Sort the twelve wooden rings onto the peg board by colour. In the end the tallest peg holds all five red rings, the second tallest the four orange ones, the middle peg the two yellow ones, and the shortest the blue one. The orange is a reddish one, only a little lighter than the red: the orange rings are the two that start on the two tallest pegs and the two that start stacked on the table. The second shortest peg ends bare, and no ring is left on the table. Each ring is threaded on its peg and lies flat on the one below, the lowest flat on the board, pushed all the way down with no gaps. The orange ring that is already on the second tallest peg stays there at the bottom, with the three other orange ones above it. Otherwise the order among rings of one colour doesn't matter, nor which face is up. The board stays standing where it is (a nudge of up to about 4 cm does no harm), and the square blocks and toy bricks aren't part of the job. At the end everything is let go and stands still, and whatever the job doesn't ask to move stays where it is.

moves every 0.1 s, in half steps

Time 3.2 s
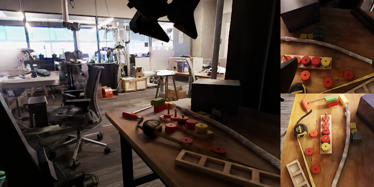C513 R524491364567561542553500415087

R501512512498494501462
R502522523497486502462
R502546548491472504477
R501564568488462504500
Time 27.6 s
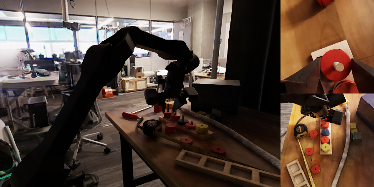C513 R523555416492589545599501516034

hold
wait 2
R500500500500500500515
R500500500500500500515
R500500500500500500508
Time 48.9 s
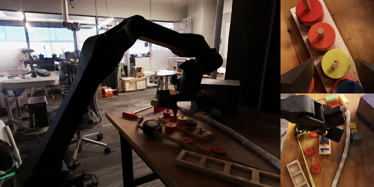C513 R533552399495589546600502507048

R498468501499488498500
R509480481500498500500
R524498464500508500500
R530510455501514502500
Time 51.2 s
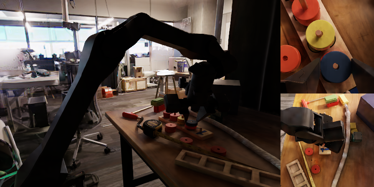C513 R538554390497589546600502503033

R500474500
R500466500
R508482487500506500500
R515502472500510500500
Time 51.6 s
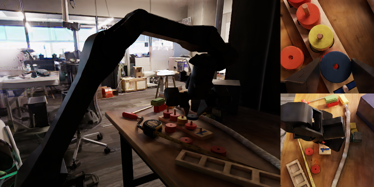C513 R539550388498589546600502501033

R520516462501512502500
R521516463501512502500
R516514474500510500500
R509512484500506500500
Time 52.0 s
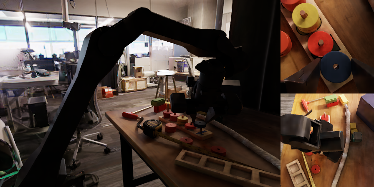C513 R542553382501588547600502493033

R503506493
hold
hold
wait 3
R500500497500504500500
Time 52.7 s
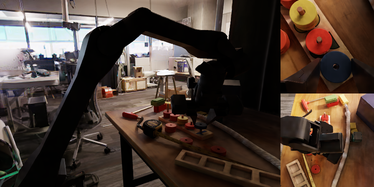C513 R543554382502588547600502492033

R500502497500508500500
R500500497500510500500
R501500494500510500500
R500502497500506500500
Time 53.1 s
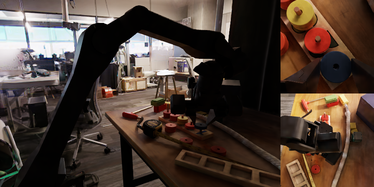C513 R543554381504588547599502487033

R502506499
R502508499
R500508500
R500512500
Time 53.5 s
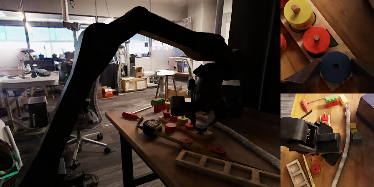C513 R543555381505588547599502486033

R500514500
R500508500
hold
hold
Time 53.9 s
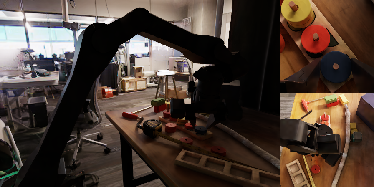C513 R543556381505588547599502486033

hold
R502500499500500500516
R499502498500500500516
R500500500500500500508
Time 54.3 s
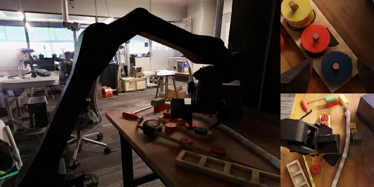C513 R543557381505588547599502486051

hold
hold
hold
hold
R499490498500492500500
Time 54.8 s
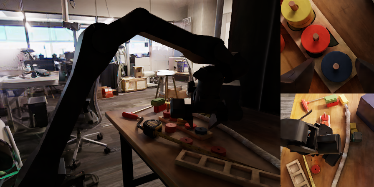C513 R543556381505588546599502487048

R499476498500484500500
R491476519499484498500
R479486537500486500500
R476492546500486500500
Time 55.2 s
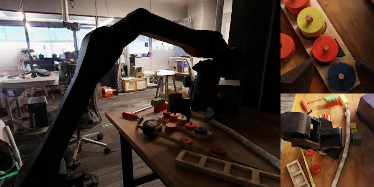C513 R540553385500588547600502497048

R478494542500486500500
R486510525500492500500
R496526508
R502526499
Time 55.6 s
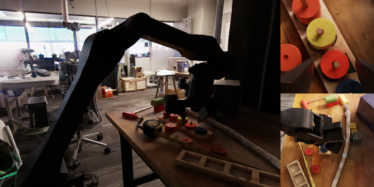C513 R538556389497589546600502502048

R503516500
R500508500
hold
hold
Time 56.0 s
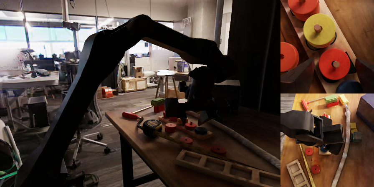C513 R538557389497589546600502502048

hold
hold
R500498500500500500482
R500498500500500500482
R500498500500500500494
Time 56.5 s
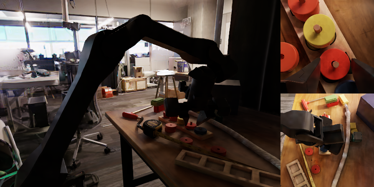C513 R538557389497589546600502502033

hold
hold
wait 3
R500490500
R500478500
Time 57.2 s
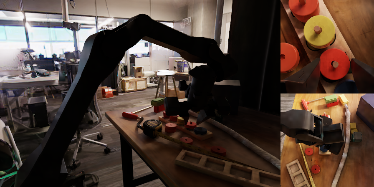C513 R538556389497589546600502502033

R500464500
R500456500
R491464516500498497500
R482478530500496500500
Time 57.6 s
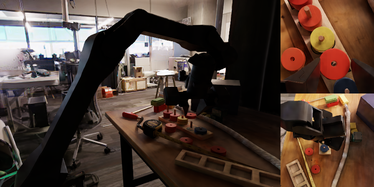C513 R537549391497588546600502503034

R466482556500494500500
R458474573500492500500
R454476581500492500500
R454476581500490500500
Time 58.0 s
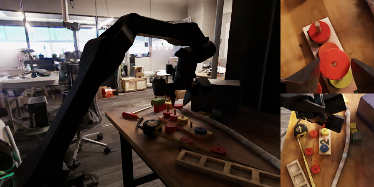C513 R530545404495589546600501508034

R461488566500492500500
R467496555500494500500
R481504535
R488504525500498500500
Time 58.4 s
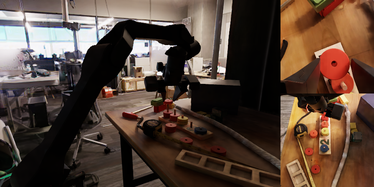C513 R523543415493589546599502512034

R495502511
R499500506
hold
hold
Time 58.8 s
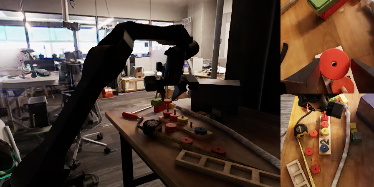C513 R523543416493589546599501513034

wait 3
R499502498
R498502497500504500500
R499504496
R499502496500504500500
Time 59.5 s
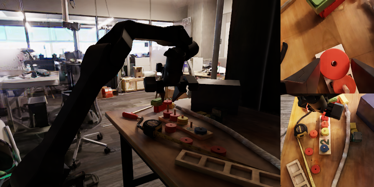C513 R523544416494589545599502511034

R500502497
R502506499
R502508499
R500508500
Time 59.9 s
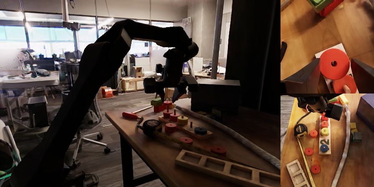C513 R523545416494589546599501510034

R500510500
R500512500
R499516498
R500516500
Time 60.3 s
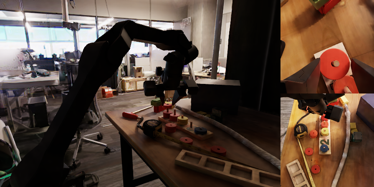C513 R523548415494589545599502510034

R500518500
R500518500
R500516500
R500516500
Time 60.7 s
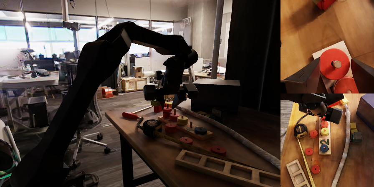C513 R522552415494589545599502510034

R500510500
hold
hold
hold
R500498500500502500515
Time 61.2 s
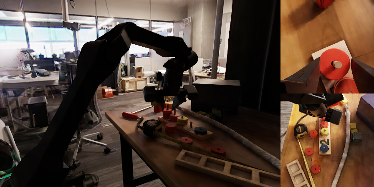C513 R522552415494589546599502510037

R500500500500502500515
R500498500500500500508
hold
hold
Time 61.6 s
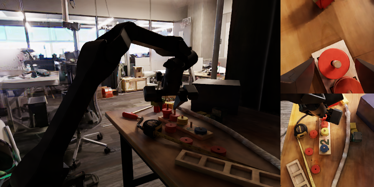C513 R523552415494589546600502510047

hold
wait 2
R500490500
R500478500
R500462500500496500500
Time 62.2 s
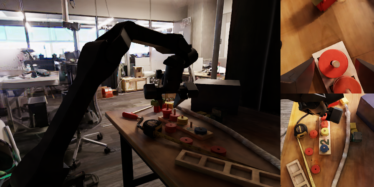C513 R523549415494589545600502510047

R500452500499492498500
R510472476502504499500
R520496455502516499500
R536512419503530500500
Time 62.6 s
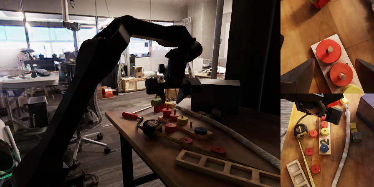C513 R525545409497589546600501505047

R542512400503536500500
R548512384504542499500
R550512380504544499500
R550512380503544500500
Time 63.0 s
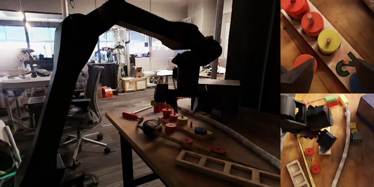C513 R535547387511587547597501476047

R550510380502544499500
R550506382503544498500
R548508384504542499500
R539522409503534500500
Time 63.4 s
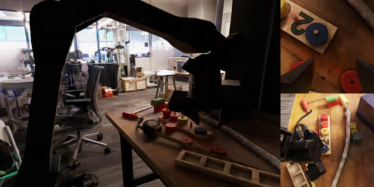C513 R544549366524587544587501451047

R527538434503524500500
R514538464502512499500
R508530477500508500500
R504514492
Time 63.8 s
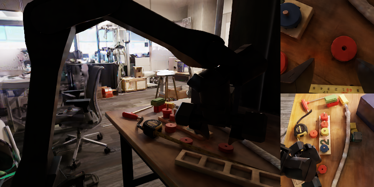C513 R547555357529586542581501441047

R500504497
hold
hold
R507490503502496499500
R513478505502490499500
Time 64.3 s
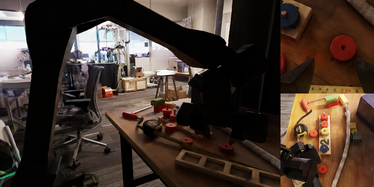C513 R548554357529586542581501442047

R525482512502484499500
R529496517502478499500
R525510514502482499500
R516518509502488499500
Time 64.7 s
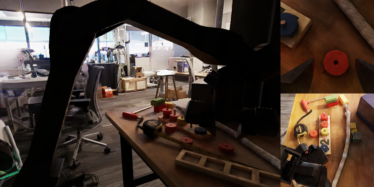C513 R552554359524585547588501452047

R508514504
R501506502
hold
hold
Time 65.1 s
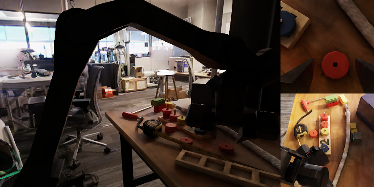C513 R553556360523585547589502454047

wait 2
R502510499
R500522500
R500528500
R500526500
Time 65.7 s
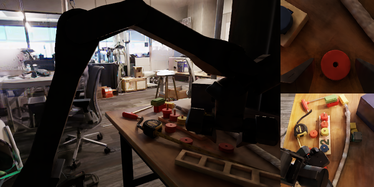C513 R553559360523585548589502454047

R500514500
R500506500
hold
hold
R500500500500500500483
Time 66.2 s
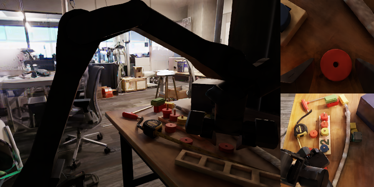C513 R553561360523585547589502454042

R500500500500500500483
R500502500500500500494
hold
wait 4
R499494498
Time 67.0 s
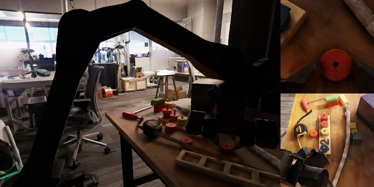C513 R553561360523585548589502454033

R498486501
R500476500
R500468500
R495456511499496498500
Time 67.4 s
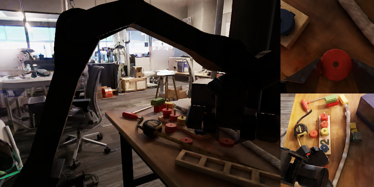C513 R553557360523585547589502454033

R489452522500492500500
R470456558500482500500
R453466586499474498500
R440476610499468498500
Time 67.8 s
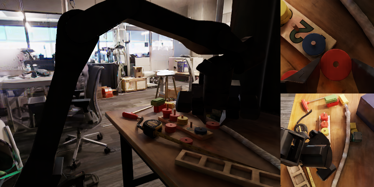C513 R546548373516585550594502466033

R438482614499466498500
R437484615500466500500
R438484614500466500500
R439482611500466500500
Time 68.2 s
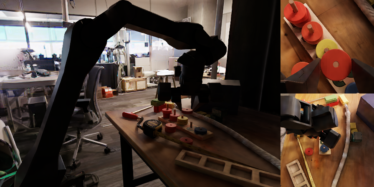C513 R534545396504585552599502490033

R440482610499468498500
R449486594499472498500
R457492579500476500500
R471498552500484500500
